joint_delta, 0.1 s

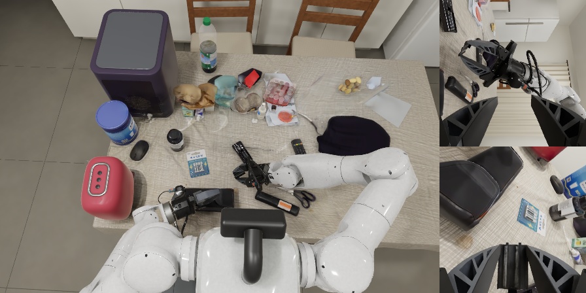R joints -1 -50 -49 -106 16 -3 -1, 340 2 100, 14 71 -69, 70 42 58, 33. L joints 135 -50 -89 -113 -94 41 -36, 229 84 202, 43 -90 0, 0 -1 100, 52. Camera -24 59 1234, 39 2 -92, 5 -100 0

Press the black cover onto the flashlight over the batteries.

R507601449483298399365495 L464486535496488488540499
